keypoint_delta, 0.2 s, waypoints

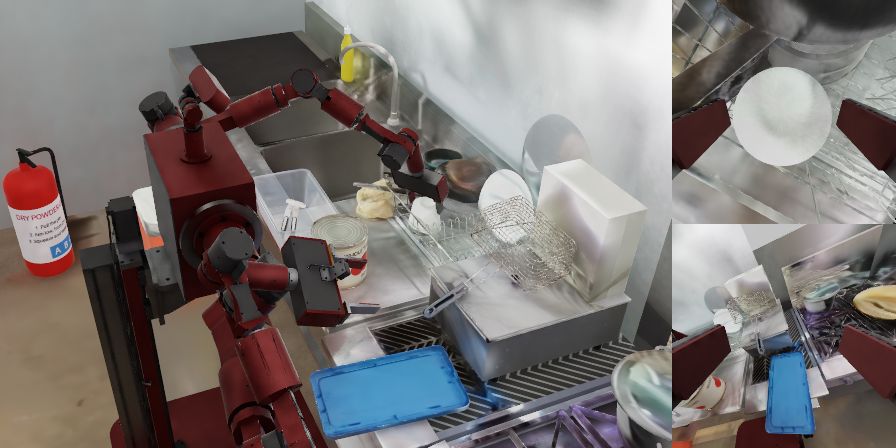R 52 854 1050, 87 37 33, 22 32 -92, 92. L 264 1176 1828, 26 92 31, 77 0 -64, 91. Camera 1291, 0 56 83, 100 0 0

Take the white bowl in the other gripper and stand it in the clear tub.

R500500500500500500500500500 L500507502503500496496501502
